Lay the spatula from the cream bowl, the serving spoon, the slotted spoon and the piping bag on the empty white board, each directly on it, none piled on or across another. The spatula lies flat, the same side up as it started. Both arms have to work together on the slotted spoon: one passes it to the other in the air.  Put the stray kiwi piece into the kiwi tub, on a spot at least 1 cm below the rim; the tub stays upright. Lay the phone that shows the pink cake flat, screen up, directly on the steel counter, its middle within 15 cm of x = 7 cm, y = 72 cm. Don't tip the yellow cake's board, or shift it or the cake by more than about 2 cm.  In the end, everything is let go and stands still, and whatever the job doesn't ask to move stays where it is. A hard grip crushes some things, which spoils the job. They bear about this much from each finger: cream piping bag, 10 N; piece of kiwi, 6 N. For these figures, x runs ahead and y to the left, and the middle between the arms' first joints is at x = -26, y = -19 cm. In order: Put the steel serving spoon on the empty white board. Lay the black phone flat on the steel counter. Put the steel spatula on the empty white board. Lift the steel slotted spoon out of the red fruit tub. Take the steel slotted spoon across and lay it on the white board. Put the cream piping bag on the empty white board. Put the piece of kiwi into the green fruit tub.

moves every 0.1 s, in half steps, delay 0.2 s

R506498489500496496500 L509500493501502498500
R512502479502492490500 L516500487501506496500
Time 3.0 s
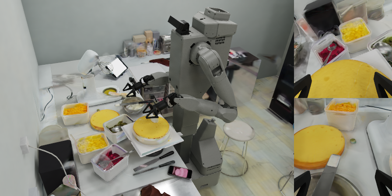C535 R453796694414536465462499593089e603785747 L495764582413538468479530593089e641785617

R520498456501486481495 L534502472504508495500
R524492441500480477495 L545502463505512493500
R525486432498478478490 L553502460503512491500
R526486435498478478493 L552506462503514491500
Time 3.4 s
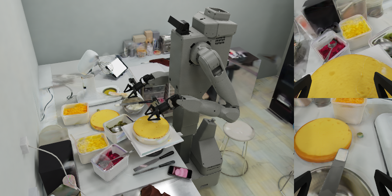C535 R456797689421546460456503590086e601785748 L499765576413541472482527594089e645783614

R527490438498480478490 L550504463505514491500
R528490436497482480493 L551508461506512489500
R526492435494484487489 L551508461506512489500
R527496433491484490493e477508500 L551512461506512489500
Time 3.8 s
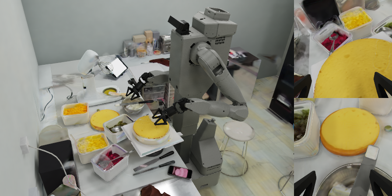C535 R462796676436557448444513582072e594788748 L510765567414546480491524597089e656776607

R530500434493488491490e485506494 L551514459506512489500
R528502440498492493493 L549514460508512490500
R526500441501496492489 L549516458506510489500
R526496435500496487493 L547518458506510489500
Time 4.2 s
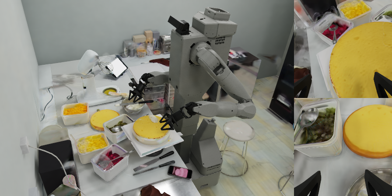C535 R469794662446557439437521575058e589789747 L521767557416553489499520598089e664768602

R525492432501496485490e378508583 L547522460508510490500
R525494437508496484493e347504593 L547524460507508488500
R524498434511496483493e346504561 L542534462505504487500e508492496
R533496423509494480500e360504521 L537540464505502487500e499504504
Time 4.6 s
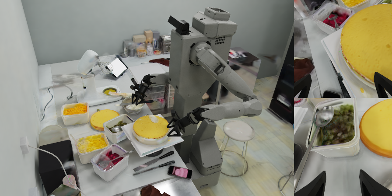C535 R474793650451561437438527574044e581790750 L532770547419558496506515599089e670761598

R532496420509494480500e386508486 L528548464504498489500
R525494422508496484500e413510459 L526554469504498489500
R517496425505498487500 L526556471504498489500e493510506
R515502431502500490500 L528556470502498488500e488516509
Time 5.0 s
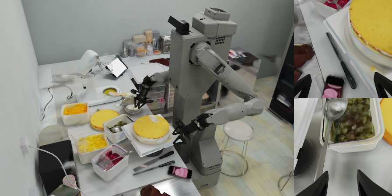C535 R481793638461570440441531574040e561791754 L539779540424565498507511599089e672760598

R516508446500500494500e474504465 L524554468503496491500
R517514459e461498496 L523556472506496489500
R496508488 L525556473506498489500
R480504508 L526554471504498489500e483516500
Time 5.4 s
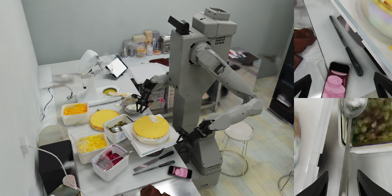C535 R486794624467573440442536574040e555793745 L546790532430571497504509600089e671761599

R497502503e463492520 L526556471504498489500e480522503
R503504499e454490526 L520556469505496491500
R495502502 L519556473507498492500
R485498505 L516550478505500491500
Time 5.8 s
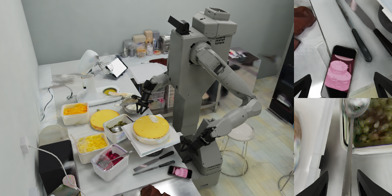C535 R486794624467573440443535574040e549792747 L553802526436577497502506600089e670762598

R506502496e463490519 L508532484502500494500e481516499
R511504493e452486525 L502526488501500496500e477522504
R494500504 L495524492503500499500
R481500512 L498526493503500497500
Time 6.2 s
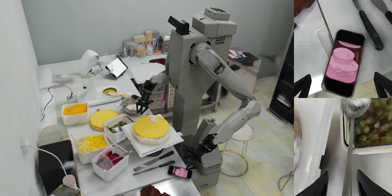C535 R486794623468573440442535574040e545791749 L558812521441581498500503600089e668763597

R505504498 L500522496
R513504494e460486522 L498516495503500499500e484514503
R504500500e453484523 L495508496e483516505
R486496508 L489506500
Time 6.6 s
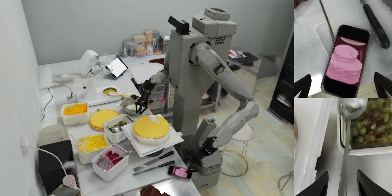C535 R485795624466573441443534574040e541790752 L559817520442582499499501600089e666766598

R487496506 L490512503
R510502495 L494514500
R515502493498496495500e469488514 L493514502
R505500498e469488514 L492508504
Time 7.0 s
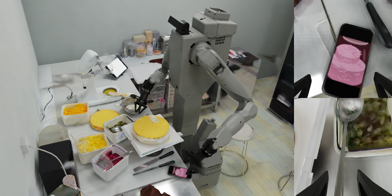C535 R482794625464573442443532575040e535788754 L558819519442582499499500600089e664767598

R490498505 L492502504
R490498505 L492500504
R504502500 L492498504
R508504496 L492498504
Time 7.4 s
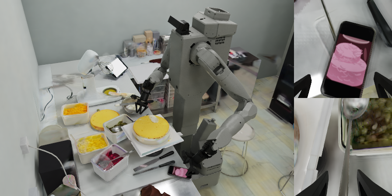C535 R483794625466573441442534574040e533787755 L558821519442582499499500600089e663768598

R503502499 L495500502
hold
hold
hold
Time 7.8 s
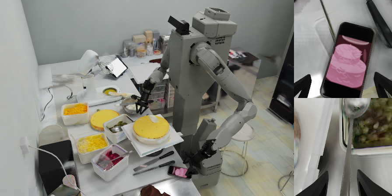C535 R484794624467573440442534574040e533787755 L558821519442582499499500600089e663768598

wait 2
R501506498503504499500 L497504503501506498500
R499514497504506500500 L494508504501514498500
R496532492508512496500 L487518506501526498500
R499546485508516495500 L482524504498534499500
R502556477505514491500e617538413 L477532504498532499500
R511568470506510489500e571522439 L473532503498528499500
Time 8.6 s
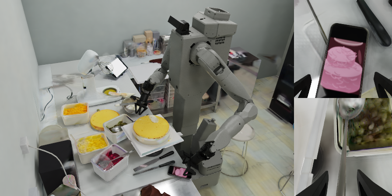C535 R481796625463574444445531578040e536789752 L555824521443582508513499599089e662767594

R507552475503504492500 L478528501498516499500
R494522487 L482522498
R485502501499502502460 L492510499500500500480
R491500501499502502460 L497502497500498500480
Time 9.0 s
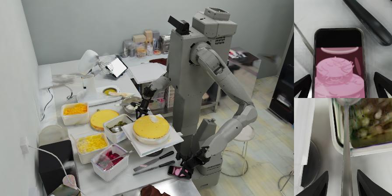C535 R483806620465578448450532581040e548793741 L551831523445582517529499596089e659765586

R498502499500500500476 L501500498500500500490
R497502501502500501487 L501500498500500500494
R499502502502500501487 L503500499500500500494
R500502500500500500488 L502500501500500500494
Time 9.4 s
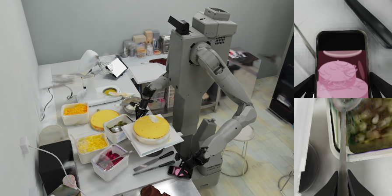C535 R481806620464577448451532581013e547793742 L550831523445582516528500596076e659766586

R497490503499500502490 L502492501500500500504
R495480509499500504490 L500482500
R491458520495500513490 L500464500
R485438529491502520490 L499446497
R488448527492502516490 L495450496
R493466519494500511490 L494464498
R498486510498500506490 L495480502
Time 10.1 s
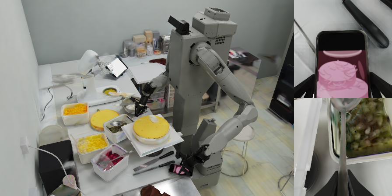C535 R479799623457572446449530581013e546792745 L551827523446583516528499596076e660765586

R503494503 L497488501e499504504
R502496501 L498492499e497506503
L497494497
R502498501 L496494499
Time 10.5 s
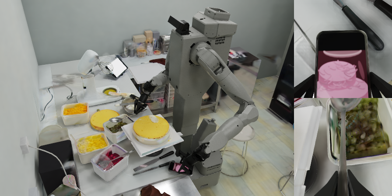C535 R478795625454569445447528580013e545791749 L550823523446583517529500596076e661764585

L496494499
L496494499
L496494499
L498496499
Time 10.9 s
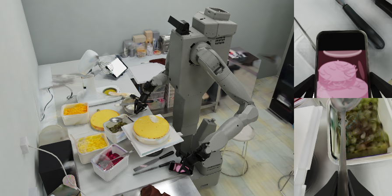C535 R478795625454569445447529580013e545791749 L551823523446583516528500596076e660764585

hold
hold
hold
R502500511500502500490 L503502491500494500500
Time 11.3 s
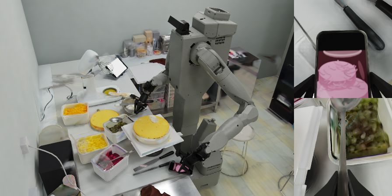C535 R478795625454569445447529580013e545791749 L550822523446583516528500596076e660764586

R502502522500506500490 L506502479497490501500
R504506546499510502490 L510504455495480502500
R501510566501514503490 L516506438493472502500
R504514576503514503490e562494546 L518508432493470502500
R507514575504514501490e574494538 L518508432494472500500
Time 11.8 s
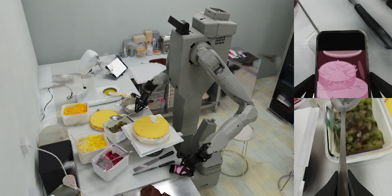C535 R478794630450568446451530582013e549791753 L552822517444582509520503598076e659766587

R515516569501514498490 L518508434494474500500
R521514565498514499490 L517504432494476500500
R512512571501514503490e576488532 L517502430496478500500
R503514578504516501490e586488521 L517504430496478500500
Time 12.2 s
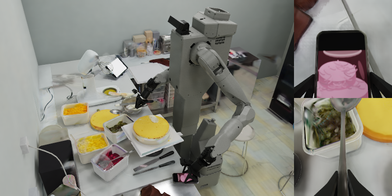C535 R479796645444568453460528587013e561789761 L555823503443582494500507600076e656769589

R512514571503516499490 L517502430498480499500
R522514561499514497490 L518502432500484500500
R514510567500514500490e584482509 L517500430500486500500
R503510578504516501490e594482500 L517494425500488500500
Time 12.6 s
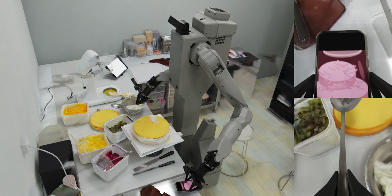C535 R480798660437567460470526592013e574786767 L560824490444582485485509599076e652771587

R514514573503518499490 L516490423502490501500
R525516560500514496490 L516488423503490499500
R514512565501514498490e581476494 L515490425503490499500
R505508574504518501490e589476479 L514490426502490501500
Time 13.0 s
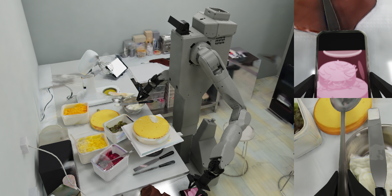C535 R480799674432567469481524595013e589782770 L564825476446582482477506597076e647771580

R513510569501520498490 L515488425502490501500
R523516560500516496490 L517488425502490501500e474476448
R512512566501514498490e568474482 L516484423502490501500
R505508574504516500490e571476469 L516484423502490501500
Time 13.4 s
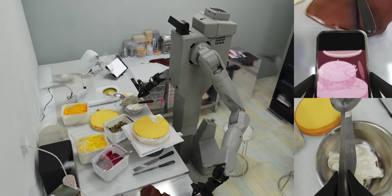C535 R482801688429567479492523597013e603778768 L567824463447582480470503595076e642768572

R513510569501520496490 L513488424502490501500
R518514562500518496490 L510490425502490501500
R512510566501516498490 L508510437502490501500
R507506573503518499490e552480464 L503524446502492501500
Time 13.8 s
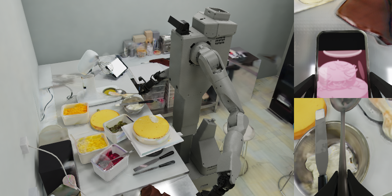C535 R482802703427567489504521598013e614773765 L571823449448582478462501593076e636764562

R511508568501518496490e556484446 L497540469
R514510567500520496490e551486442 L495546485
R513510569501520496490 L495538496
R509510567503518497490 L500528496
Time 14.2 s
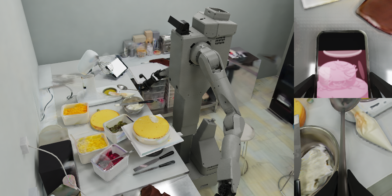C535 R483803717427568499516519597013e622769762 L571830441448583477459499591076e627762556

R507508567501520496490e523494460 L501514498498500499514
R509506569502520494490e522498453 L503508499499500497514
R511508568500520494490 L506508502501500498510
R510508565500518496490 L506506502
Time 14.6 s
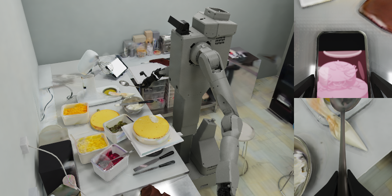C535 R485804732429569510529516594013e628767756 L570833440447582476458500591083e624762555

R509508569503518497490 L505506504
R509510567504520495490e505504470 L506506502
R510512565500520494490e504506465 L504498501
R511514568500520496490 L502490501
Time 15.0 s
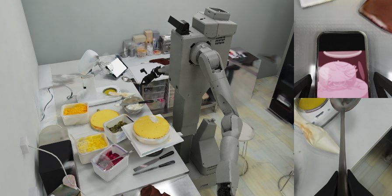C535 R486804746432570521541514590013e630767750 L570833440447581476458500591088e624762555

R506510566501518498490 L502472501
R505510568501518496490 L502454501
R505508568501518496490 L504442500
R504508563499516497490 L504442500
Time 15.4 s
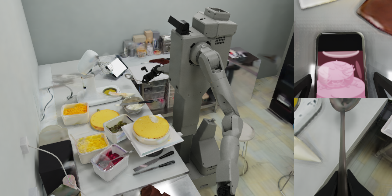C535 R488807759437572529552512585013e631767746 L570832440448582477459499591088e625762556

R507510562499516497490 L503458499
R507510569501516498490 L503474499
R506510566501516498490 L502488501
R507512567501516498490 L504498501
